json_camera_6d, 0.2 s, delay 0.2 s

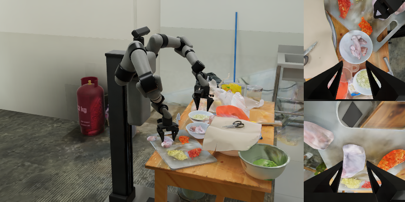R 92 219 1845, 5 97 24, 93 -13 33, 63. L 296 47 1914, -10 99 5, -87 -11 49, 59. Base. Camera 865, 0 -94 -34
{"right": {"position": [0.092, 0.219, 1.845], "rotation": [-0.356, -0.202, 0.912, 0.933, -0.133, 0.335], "gripper": 0.063}, "left": {"position": [0.296, 0.047, 1.914], "rotation": [-0.490, -0.012, -0.872, -0.866, -0.113, 0.488], "gripper": 0.059}, "base": [0.000, 0.000, 0.000]}

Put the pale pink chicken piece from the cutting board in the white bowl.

{"right": {"position": [0.098, 0.183, 1.828], "rotation": [-0.376, -0.255, 0.891, 0.925, -0.156, 0.346], "gripper": 0.068}, "left": {"position": [0.337, 0.029, 1.885], "rotation": [-0.626, 0.131, -0.769, -0.780, -0.121, 0.614], "gripper": 0.071}, "base": [0.000, 0.000, 0.000]}
